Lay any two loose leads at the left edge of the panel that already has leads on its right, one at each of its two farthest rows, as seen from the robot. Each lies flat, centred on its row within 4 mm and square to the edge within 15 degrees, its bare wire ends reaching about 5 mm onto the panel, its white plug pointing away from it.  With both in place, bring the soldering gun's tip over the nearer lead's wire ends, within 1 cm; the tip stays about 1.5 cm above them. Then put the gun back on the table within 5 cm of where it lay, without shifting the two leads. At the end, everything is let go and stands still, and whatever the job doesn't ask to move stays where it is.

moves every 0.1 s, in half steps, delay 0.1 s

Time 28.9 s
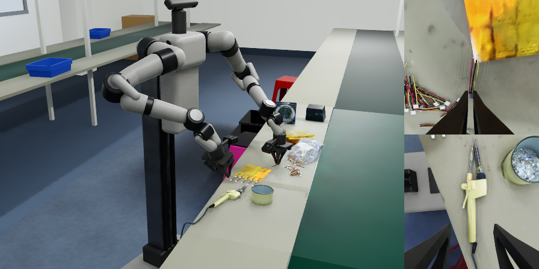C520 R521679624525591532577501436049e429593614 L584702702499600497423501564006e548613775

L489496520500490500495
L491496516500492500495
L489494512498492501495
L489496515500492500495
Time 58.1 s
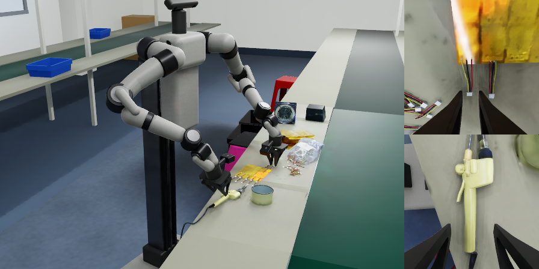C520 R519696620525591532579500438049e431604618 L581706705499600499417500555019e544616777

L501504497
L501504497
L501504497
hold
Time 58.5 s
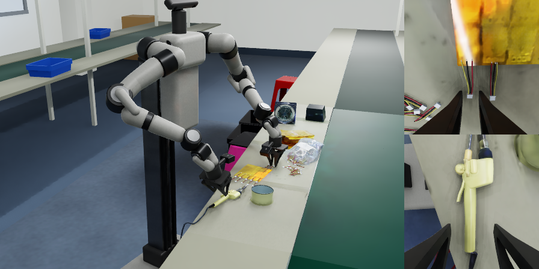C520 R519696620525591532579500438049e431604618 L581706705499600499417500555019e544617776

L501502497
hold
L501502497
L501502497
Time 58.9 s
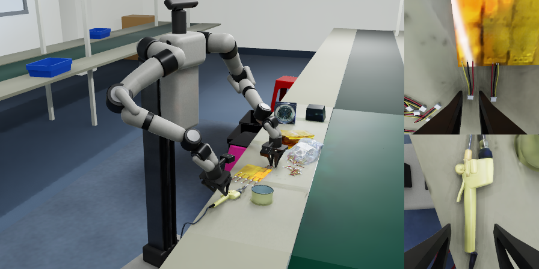C520 R519696620525591532579500438049e431604618 L581707705499600499417500555019e544617776

L501504497
L500500500
hold
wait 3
L499498498
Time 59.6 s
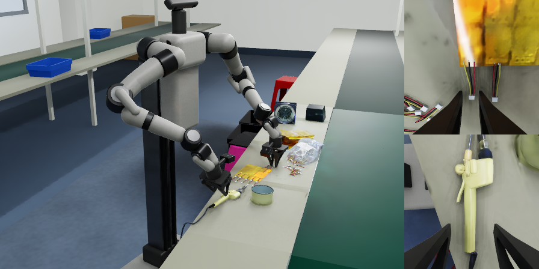C520 R519696620525591532579500438049e431604618 L582707705500600499417501555019e544617776

L499498498501500502481
L499498498501500502481
L498498501501500502493
L491500501501500502495
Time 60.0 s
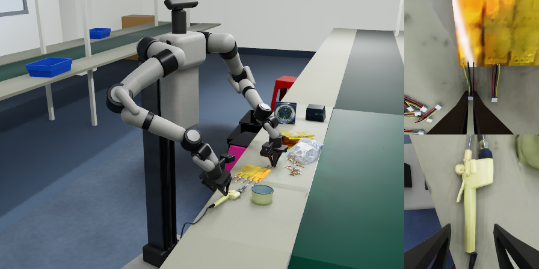C520 R519696620525591532579500438049e431604618 L581707705500600499417500555006e544617776

L497496502500500500495
L498496504500500500495
L498496501
hold
hold
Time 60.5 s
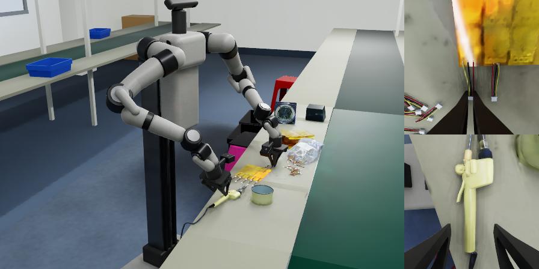C520 R519696620525591532579500438049e431604618 L581707705500600499417501556006e544617776

hold
L501498504
L501498509
L500498507
hold
L503498498
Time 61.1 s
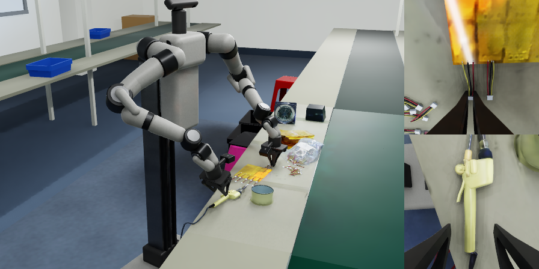C520 R519696620525591532579500438049e431604618 L581707706499600499417500556006e544616777

L502498499
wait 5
L503498498
L507498495
L505500497
hold
hold
hold
L502500499
L505500497
L505498497
hold
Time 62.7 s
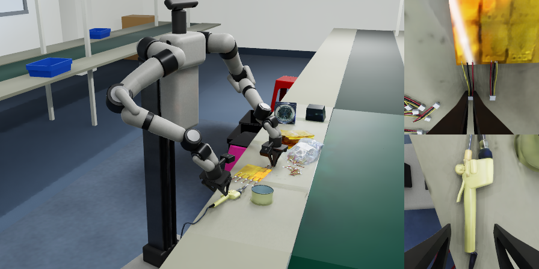C520 R519696620525591532579500438049e431604618 L581707706499600499417500556005e544616777

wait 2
L500498500500500500514
L500498500501500502510
L500500500501500502507
hold
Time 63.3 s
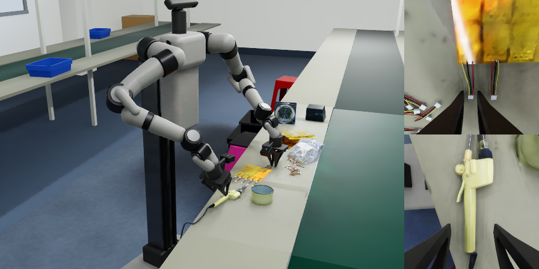C520 R519696620525591532579500438049e431604618 L582707706499600499417500556015e544616776

hold
hold
L498480504
L499462506
L499462513486496505500
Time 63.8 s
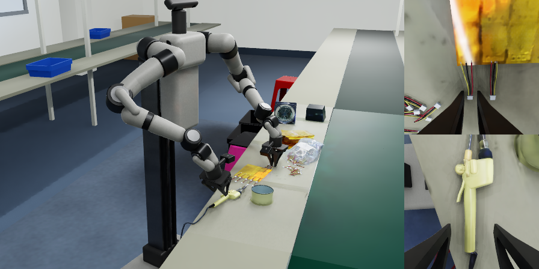C520 R519696620525591532579500438049e431604618 L581705705498600499417499556015e544615777

L504474527475490510500
L499488544470490513500
L481496547470490520500
L479498546470490520500
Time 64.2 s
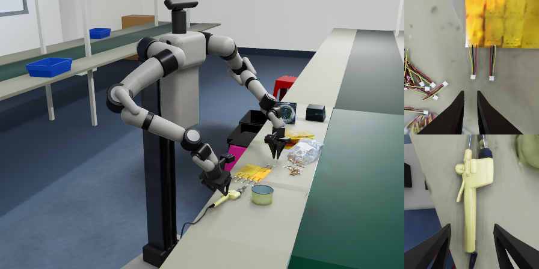C520 R519696620525591532579500438049e431604618 L583699709491597479414502550015e544608786

L489492544470490516500
L491492547470490516500
L492498552473490517500
L495500535485494510500
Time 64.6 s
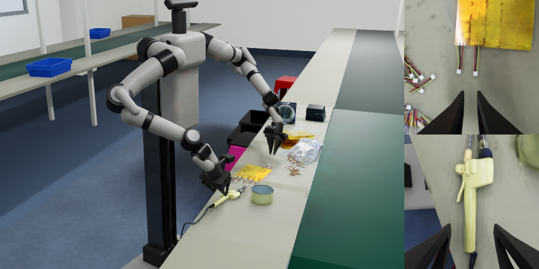C520 R519696620525591532579500438049e431604618 L580696715480587455410503545015e544599792

L497498527488494508500
L498492518482494510500
L503498529486492507500
L500498524487494506500
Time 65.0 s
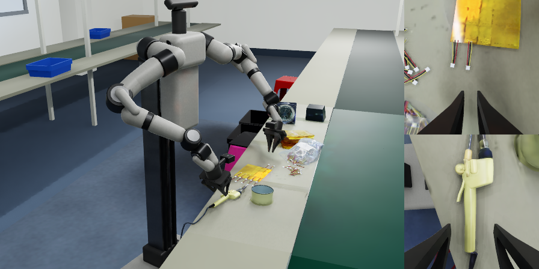C520 R519696620525591532579500438049e431604618 L579695720476579444409501541015e544595794

L499498513494496502500
L501498512495496503500
L501496512489496505500
L498498518488496508500
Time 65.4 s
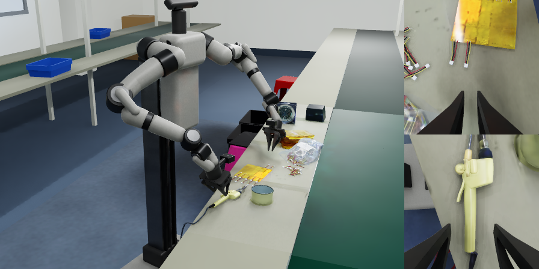C520 R519696620525591532579500438049e431604618 L579694722475574438408502538015e544594794

L496500515493496507500
L497498507
L498500504
hold
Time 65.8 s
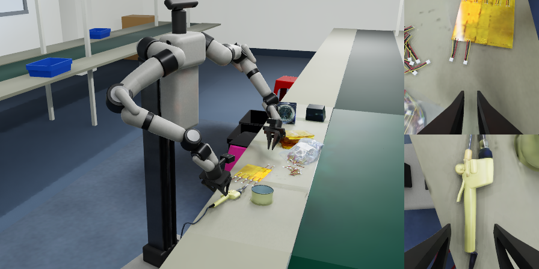C520 R519696620525591532579500438049e431604618 L579694724474571434407500537015e544595794

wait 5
R502514506500500500489
R505526511500500500489
R504528517502500499494
R504522519
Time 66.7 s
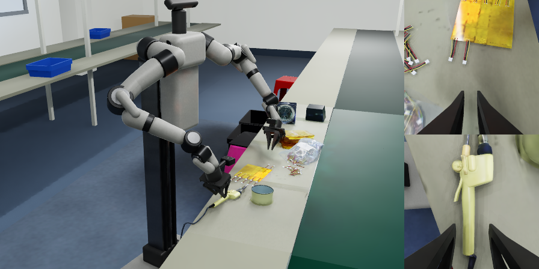C520 R519699621525592531578500438038e431606619 L579694724474571434407500536015e544595794

R504516509
R505514507
R504514509
R504514509
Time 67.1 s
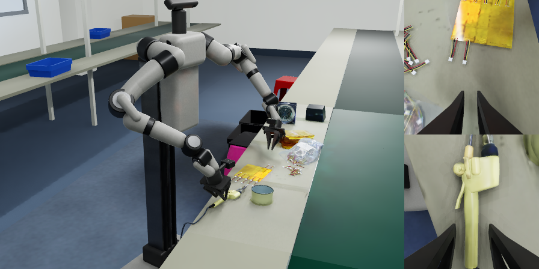C520 R520702622525592531578500438038e432609621 L579694724474571434407500536015e544595794

R505514511
R506512508
R505506507500500500462
R502502503500500500462
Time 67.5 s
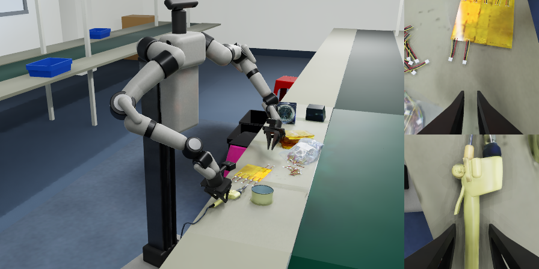C520 R520705623525591532578500438031e432611622 L579694724474571434407500536015e544595794

R501500502500500500477
R501498502500500500484
R501500502500500500484
R501500502500500500484
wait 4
R501478502
R501460502
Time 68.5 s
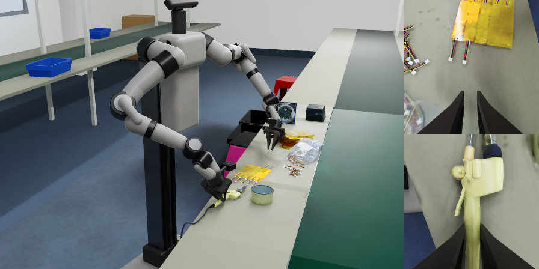C520 R521705623525591532578500438017e433611622 L579694724474571434407500536015e544595794

R511448516498498501490
R521450527497496502490
R536462546494494502490
R542478554492494503490
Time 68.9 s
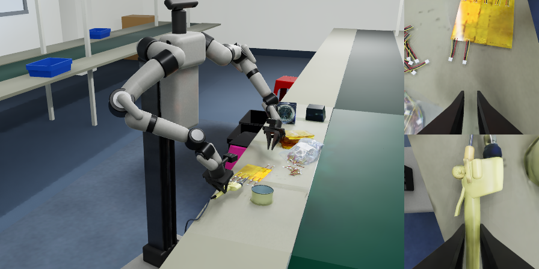C520 R522698628523592531579501439017e433609620 L579694724474571434407500536015e544595794

R546484556496494501490
R551480557494492499490
R552480551493494500490
R551478552494494499490
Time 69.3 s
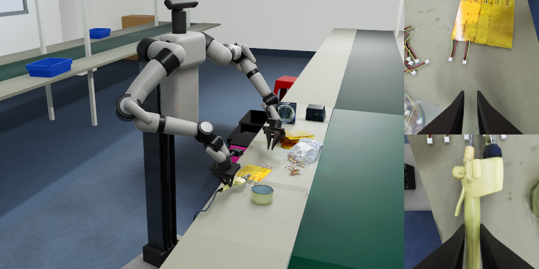C520 R528697640518594528582501443017e438614623 L579694724474571434407500536015e544595794

R552480554494494499490
R551482552494494502490
R551482552494494502490
R548482545493496500490
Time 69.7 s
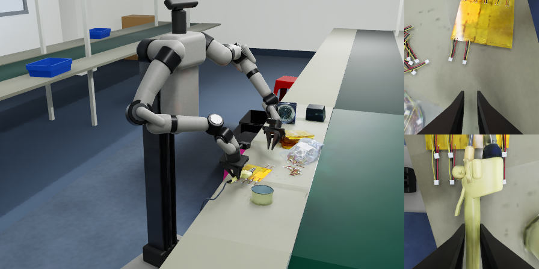C520 R537695652515596526585501447017e447619625 L579694724474571434407500536015e544595794

R544484540493496500490
R539486536496496501490
R532486529497496499490
R523488513
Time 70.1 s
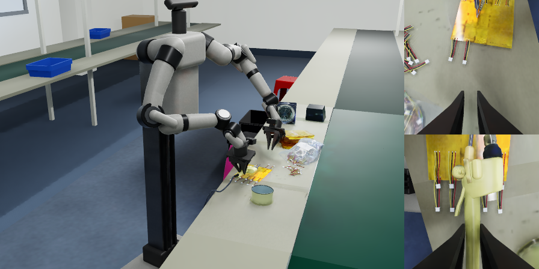C520 R543694661512597523587501450017e456622628 L579694724474571434407500536015e544595794

R518490512497500499490
R517492510496500501490
R517490515
R517490510
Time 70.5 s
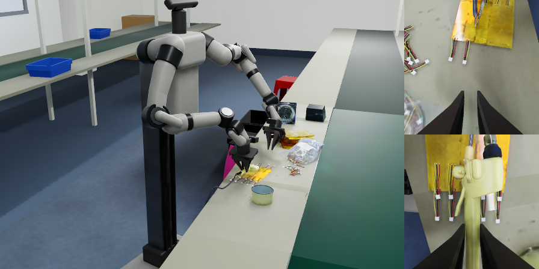C520 R546693665511597522587501451017e460623629 L579694724474571434407500536015e544595794

R515492507497500499490
R513494508
R514492510498498501490
R512490504
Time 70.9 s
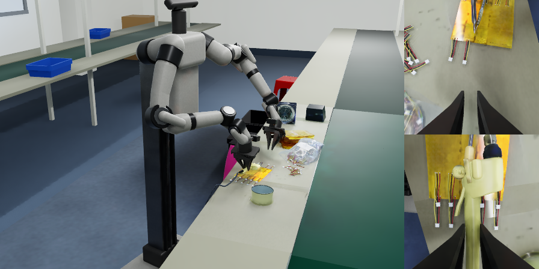C520 R547693667511597521588501452017e463624630 L579694724474571434407500536015e544595794

R509492499
R507494495
R504494495
R504494495
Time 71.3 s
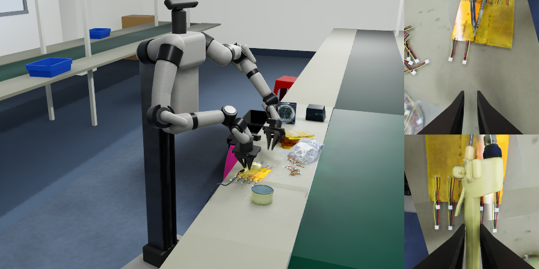C520 R548693668510597521588501452017e464624631 L579694724474571434407500536015e544595794

R504494495
R504496495
R503496498
hold
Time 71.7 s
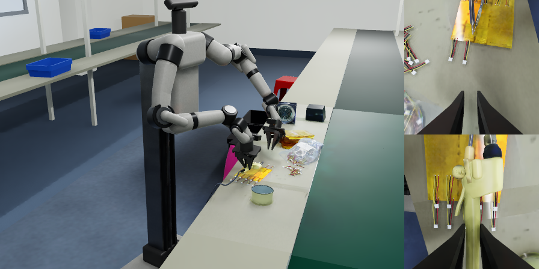C520 R548692668510597521588501452017e465624630 L579694724474571434407500536015e544595794

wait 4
R501504497
R501510494
R499510496
R501510494
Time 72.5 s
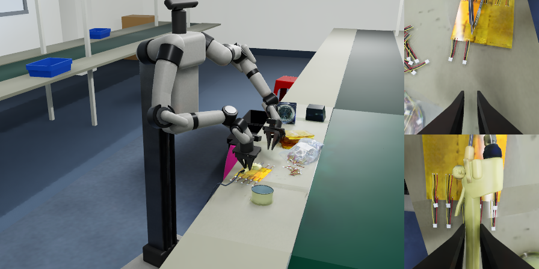C520 R548693667510598520587501451017e465624631 L579694724474571434407500536015e544595794

R502512496
R501512497
R502508499
hold
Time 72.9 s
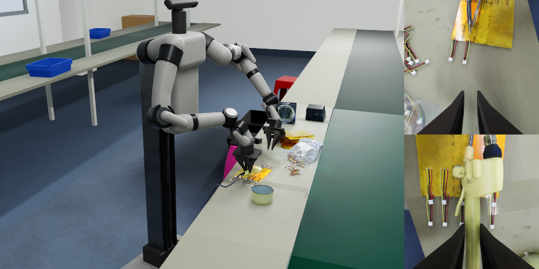C520 R548695665509598519587502451017e465624631 L579694724474571434407500536015e544595794

hold
hold
hold
hold
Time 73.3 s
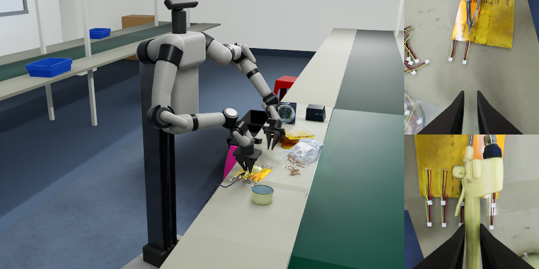C520 R549695665510598519588501452017e464624631 L579694724474571434407500536015e544595794

hold
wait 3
R487488485
R477476470
R464482447501502497490
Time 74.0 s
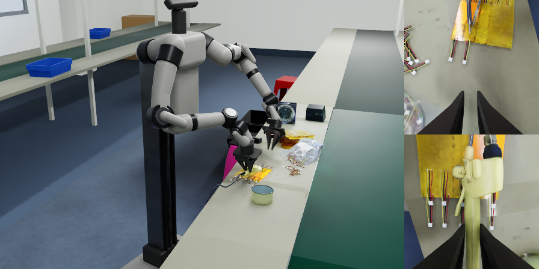C520 R548694665511597521588501452017e463623630 L579694724474571434407500536015e544595794

R456494436503506498490
R460502445502506499490
R454512454504504499490
R455510453508506497490
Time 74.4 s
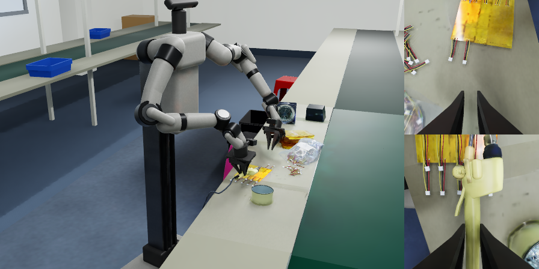C520 R542693653514597522586500449017e453619625 L579694724474571434407500536015e544595794

R454510440508508497490
R448516439506508498490
R447514444508506497490
R448514449508506497490
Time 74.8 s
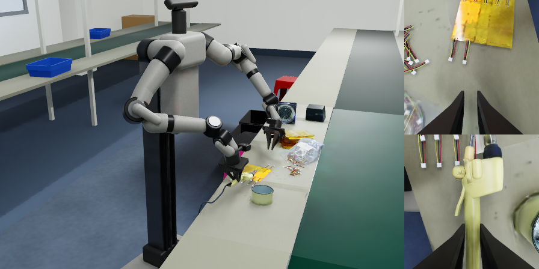C520 R534694642519594527583499444017e442616623 L579694724474571434407500536015e544595794

R449514443506506498490
R453512445508506497490
R455514449506506498490
R462514463
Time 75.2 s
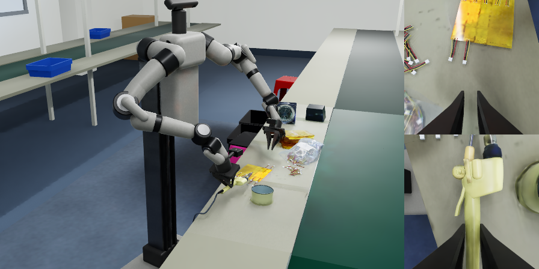C520 R527696631524592532581499441017e435611621 L579694724474571434407500536015e544595794

R471516476503504501490
R478516479
R480518475503502501490
R479516480
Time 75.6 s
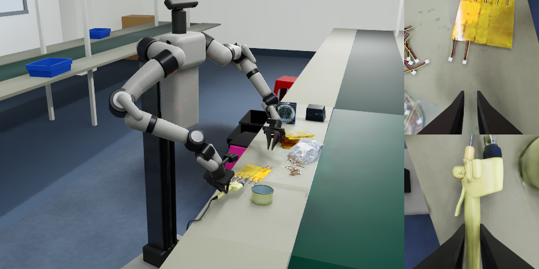C520 R523699626526591533579499439017e432609620 L579694724474571434407500536015e544595794

R487514492
R493514497
R496514501
R496514501
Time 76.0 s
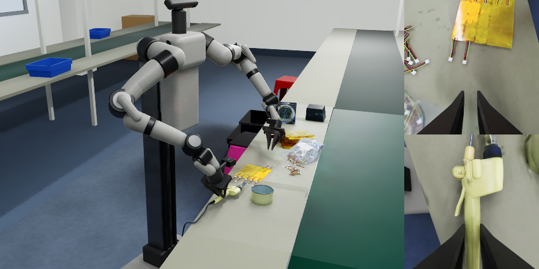C520 R521702624526591533579500438017e432609621 L579694724474571434407500536015e544595794

R495516503
R495518503
R495512503
R495506503
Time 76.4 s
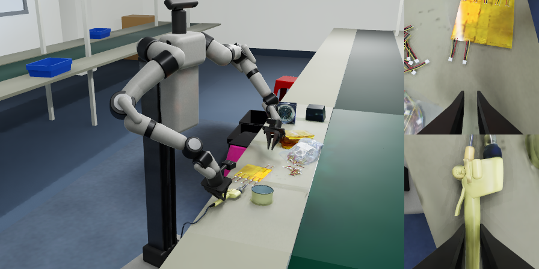C520 R521704623526591533578500438017e432611621 L579694724474571434407500536015e544595794

R495502503
R496502505
R496502505
R497502502
R497500502
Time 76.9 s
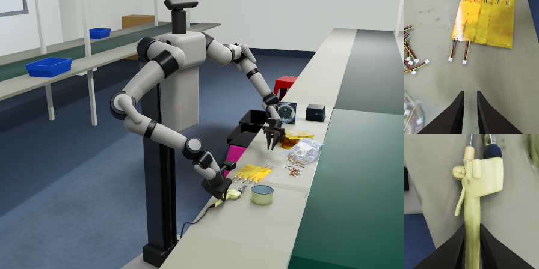C520 R521704623526591533578500438017e433611622 L579694724474571434407500536015e544595794

hold
hold
R497500499500500500522
R497500499500500500522
R500498500500500500519
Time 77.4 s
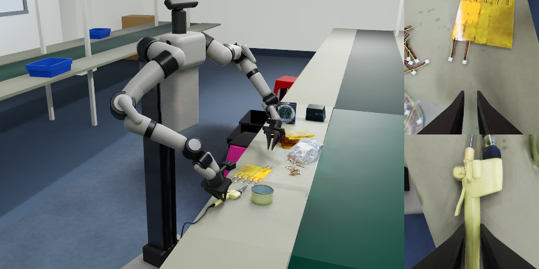C520 R521705624526591533578500438026e433611622 L579694724474571434407500536015e544595794

hold
hold
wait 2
R495486493
R492472488
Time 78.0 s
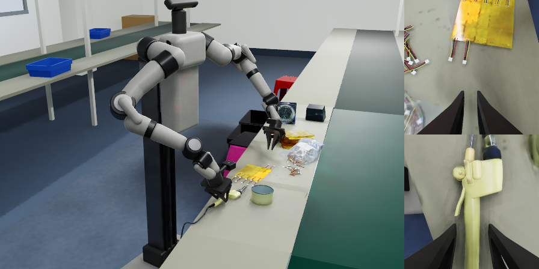C520 R521704624526591533579500438037e432610621 L579694724474571434407500536015e544595794

R483450482
R481432472
R481440469
R484454473
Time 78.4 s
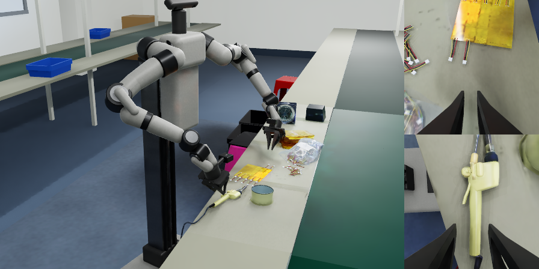C520 R518695622526590535579501439037e430602618 L579694724474571434407500536015e544595794

R493474486
R502486489
R504494495
R503496498
